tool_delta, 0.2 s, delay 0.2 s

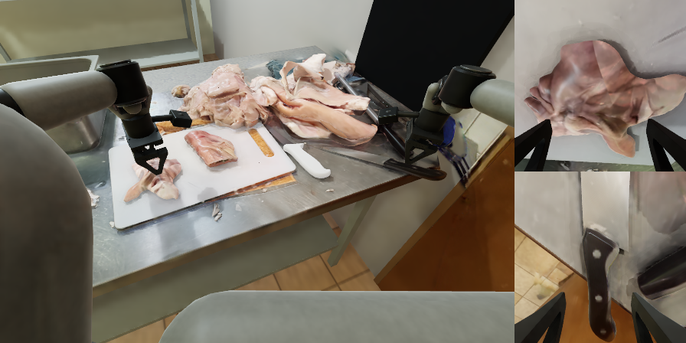R 404 441 487, 0 100 -1, 41 1 91, 54. L -246 433 442, 1 100 -1, 50 -1 -86, 77. Base. Camera 502, 1 73 69, 100 -2 0

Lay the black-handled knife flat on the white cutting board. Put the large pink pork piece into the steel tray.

R505499509500501498500 L497502508501500498499 B500500500
